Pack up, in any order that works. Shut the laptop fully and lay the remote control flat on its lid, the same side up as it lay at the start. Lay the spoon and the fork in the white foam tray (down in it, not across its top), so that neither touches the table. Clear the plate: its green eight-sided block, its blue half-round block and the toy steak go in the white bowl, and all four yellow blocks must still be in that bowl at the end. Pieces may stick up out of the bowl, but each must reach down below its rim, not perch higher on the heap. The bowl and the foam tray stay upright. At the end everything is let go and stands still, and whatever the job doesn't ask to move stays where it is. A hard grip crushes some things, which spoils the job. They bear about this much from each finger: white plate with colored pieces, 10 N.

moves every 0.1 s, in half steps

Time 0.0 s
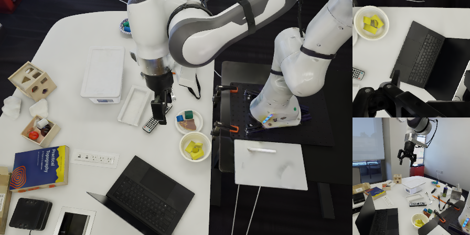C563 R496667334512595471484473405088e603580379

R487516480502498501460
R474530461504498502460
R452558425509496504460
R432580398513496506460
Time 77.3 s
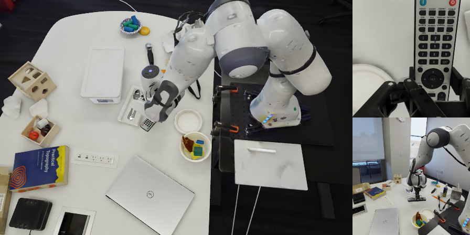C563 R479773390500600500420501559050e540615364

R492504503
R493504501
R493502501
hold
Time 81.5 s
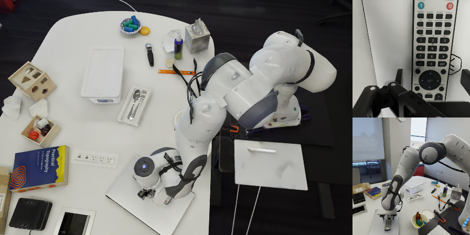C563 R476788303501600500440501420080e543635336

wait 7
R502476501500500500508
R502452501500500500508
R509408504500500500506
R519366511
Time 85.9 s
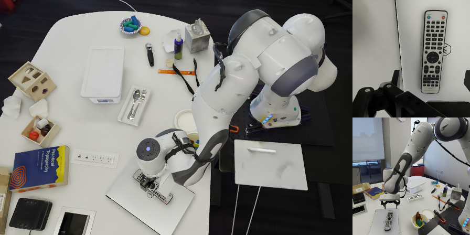C563 R483755307501600500440501420088e557608344

done
